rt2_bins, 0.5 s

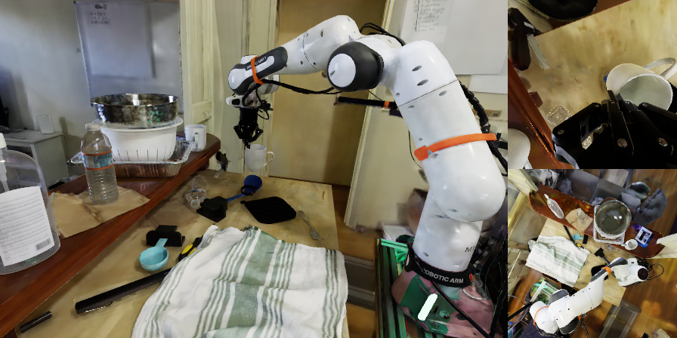R 632 -338 183, 0 0 -100, -99 16 0, 6. Camera 226 639 507, 33 -87 -37, -93 -37 5

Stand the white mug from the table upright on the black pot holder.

0 73 198 100 129 129 128 254
